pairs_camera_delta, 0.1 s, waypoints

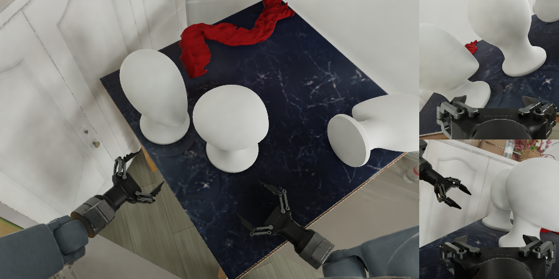R 99 153 897, -75 -55 36, 63 -77 13, 102. L -156 72 915, 52 -48 71, 59 80 12, 103. Camera 938, 0 -47 -88

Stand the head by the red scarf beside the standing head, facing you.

R: position x=+34 y=-41 z=-15 rotation rx=+23.4 ry=+6.5 rz=-18.1 grip=+1 | L: position x=+0 y=+1 z=+0 grip=+1
